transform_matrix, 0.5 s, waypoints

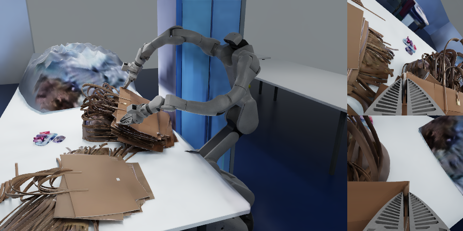R 576 -605 316, 35 -48 -81, -25 -88 41, 8. L 706 -82 234, 56 -66 -50, -17 -68 71, 8. Camera 1016 1682 920, -32 -88 -34, -94 35 0
right matrix: 0.903 -0.254 0.347 0.576 -0.063 -0.877 -0.477 -0.605 0.425 0.409 -0.808 0.316; gripper: 0.008
left matrix: 0.813 -0.170 0.557 0.706 0.310 -0.684 -0.661 -0.082 0.494 0.710 -0.503 0.234; gripper: 0.008

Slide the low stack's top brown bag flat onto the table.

right matrix: 0.904 -0.253 0.346 0.576 -0.062 -0.877 -0.477 -0.605 0.424 0.410 -0.808 0.316; gripper: 0.035
left matrix: 0.812 -0.169 0.558 0.706 0.311 -0.684 -0.660 -0.082 0.493 0.709 -0.503 0.233; gripper: 0.035
